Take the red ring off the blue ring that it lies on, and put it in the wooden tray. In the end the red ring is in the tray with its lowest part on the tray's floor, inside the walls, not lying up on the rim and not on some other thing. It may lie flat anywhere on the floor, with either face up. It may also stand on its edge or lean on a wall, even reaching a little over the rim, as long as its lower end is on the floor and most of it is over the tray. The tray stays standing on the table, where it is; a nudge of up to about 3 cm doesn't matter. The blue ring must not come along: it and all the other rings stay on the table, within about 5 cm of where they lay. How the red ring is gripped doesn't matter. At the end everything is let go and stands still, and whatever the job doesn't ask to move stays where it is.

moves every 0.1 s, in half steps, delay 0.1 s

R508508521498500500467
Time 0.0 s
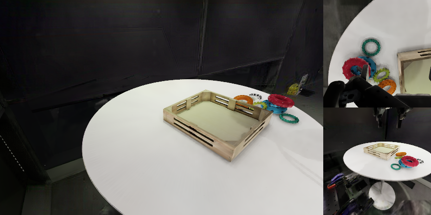C530 R621544361489599508414495450088e666443247

R515514542498500500467
R525524568496500501469
R529528590496498501480
R532532602496498501491
R530536606
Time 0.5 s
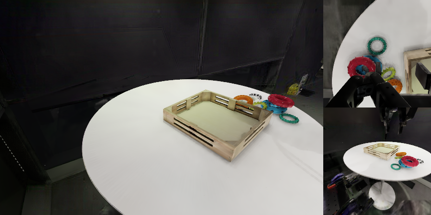C530 R624546366489599508413494450054e665442251

R529538608496498501500
R529540608
R522530587
R522532587496496501500
R522536587
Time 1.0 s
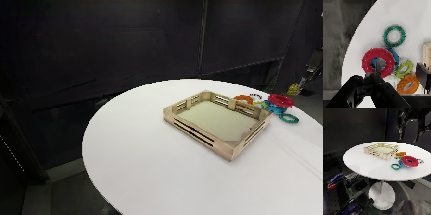C530 R630554383489599505413493451054e658443269

R524540595
R521534579
R520538574496498501500
R514538567
R513534561
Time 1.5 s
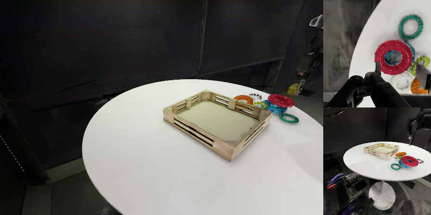C530 R633561395488599503414492450054e653446282

R511532553
R510526547
R508516537
R504514530
R503512526500498502500
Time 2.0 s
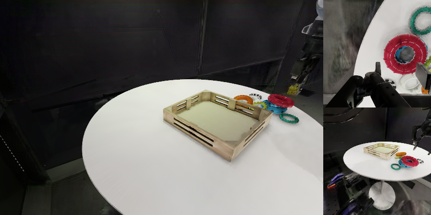C530 R635567401489599502414491450055e650450290

R503514522
R503516522
R502516520498496502500
R502516520
R502510518
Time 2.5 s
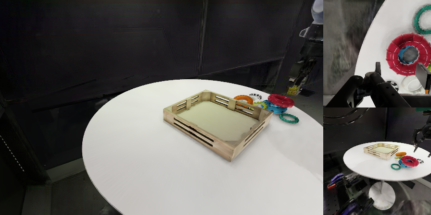C530 R635570402489599501414491450055e649451293

R499504516
R499500515
R499496513
R498496511
R498496511
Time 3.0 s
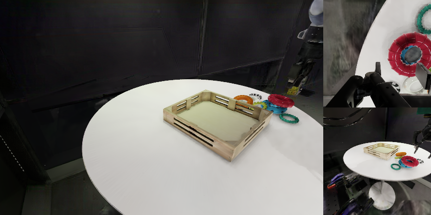C530 R636571403489599501414491450055e648452295

R500498508
R499500504
R500500500
hold
hold
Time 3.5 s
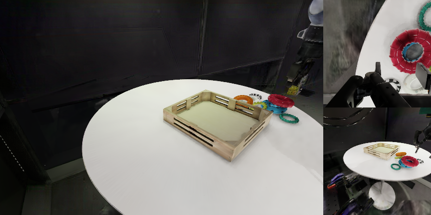C530 R636571405488599501415490449055e648452295

hold
hold
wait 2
R495520495
R490540490
R490540492
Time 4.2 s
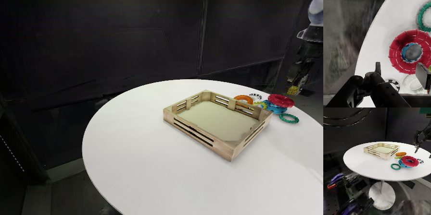C530 R635571404487599500415489449055e648453296

R492550493
R495550497
R496550499506500499500
R498546498506500499500
R498538498506500501500
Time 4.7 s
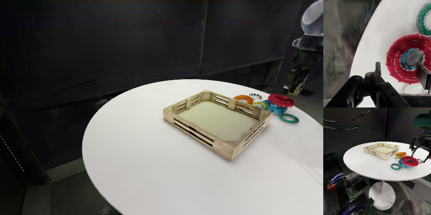C530 R633578403487599498415488449055e646455299

R500526498506500501500
R502522500506500499500
R502520500506500499500
R500522500
R500524498
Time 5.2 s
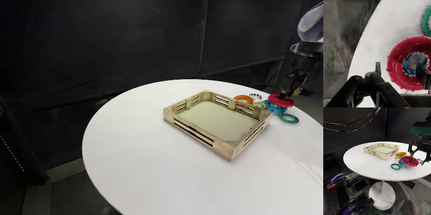C530 R632583403487599499415488449055e646456301

R500524498
R502518498
R504512499
R504508499
R504504499
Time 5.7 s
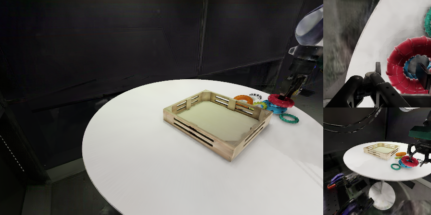C530 R632586403487599499415488449055e645457302

R504504499
R504504499
R502504498
R501502496
R499498496
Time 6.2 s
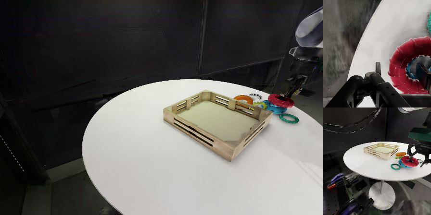C530 R632587403487599501415490449055e645457302

R499496496
R500494498
R500494498
R500494498
R499496496
R499498496
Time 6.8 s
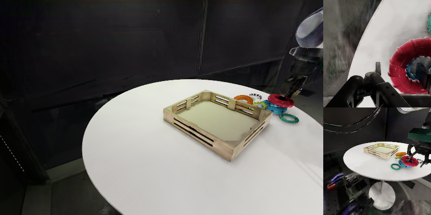C530 R632587403487599501415490448055e645457302

hold
hold
hold
hold
R500500500500500500460
R500500500500500500460
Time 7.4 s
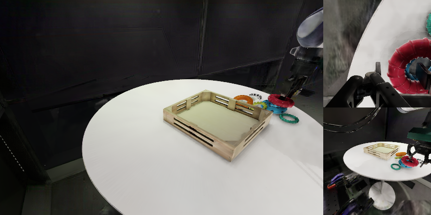C530 R632586403487599501415490449055e645457301

R500500500500500500460
R500500500500500500460
R500500500500500500470
R500498502500500500472
R500484502499500496473
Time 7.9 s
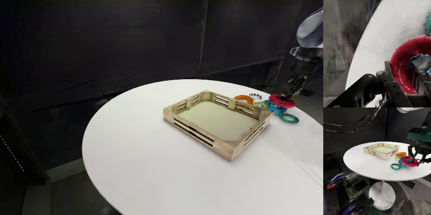C530 R632586403487599501415490448028e645456301

R498470500498500492473
R494438499497500486490
R489412496496502480490
R478404492495504478490
R469408490495504478490
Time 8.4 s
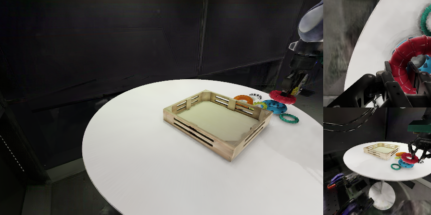C530 R631579403492600501416494447028e645454298

R478438492497506484490
R493466497498506488490
R509488502496506491490
R517500505496506491490
R515500505496506491490
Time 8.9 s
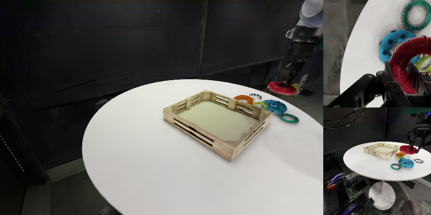C530 R625570401496600501416497447028e645451293

R511500506496506493490
R506500507499504494490
R502500510
R500502508
R499504506
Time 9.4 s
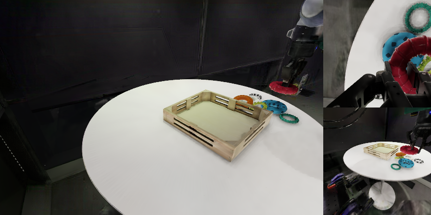C530 R627569401499600500414499449028e645452293

R501504504
hold
hold
hold
hold
